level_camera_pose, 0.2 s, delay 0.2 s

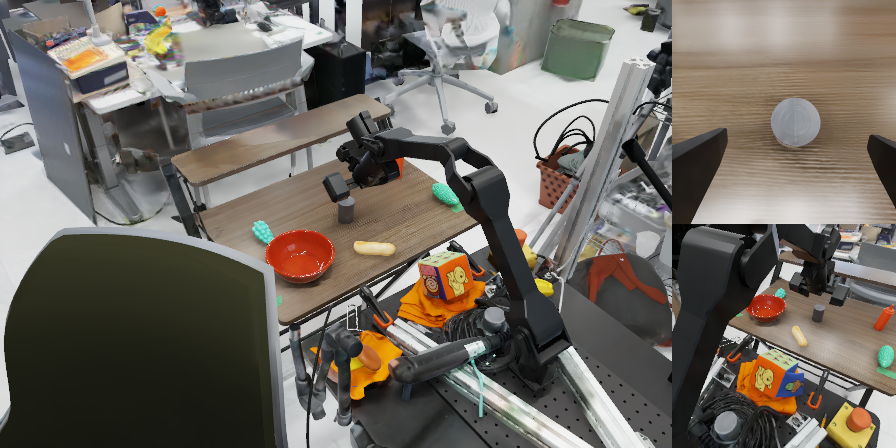R 41 823 1121, -31 83 47, 84 0 54, 86. Camera 935, 0 64 77, 100 0 0
R510706530469583547584500554086

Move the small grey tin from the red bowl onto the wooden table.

R513699526470583547584500554085
